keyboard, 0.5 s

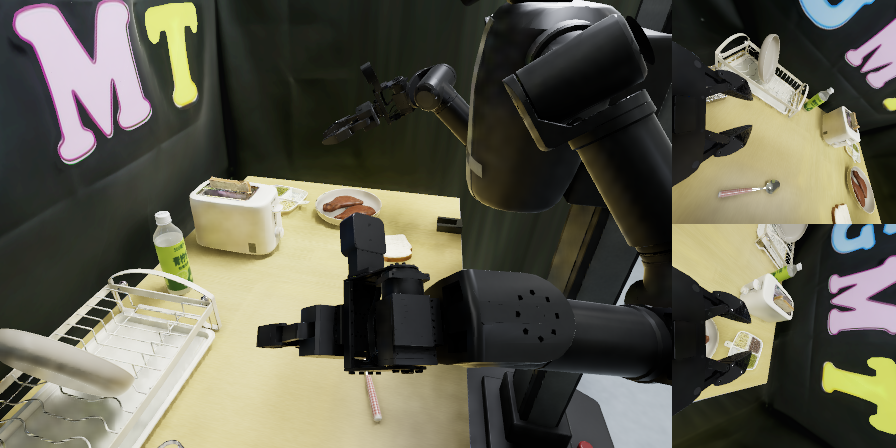R -32 408 1148, -88 47 0, 0 0 100, 53. L -78 447 407, -57 65 50, 82 46 33, 48. Camera 662, 0 52 85, 100 0 0

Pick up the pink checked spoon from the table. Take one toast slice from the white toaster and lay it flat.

R> a21 r1 s21 e1 j1 x7 L> d6 f4 w1 k3 e5 j2 x1
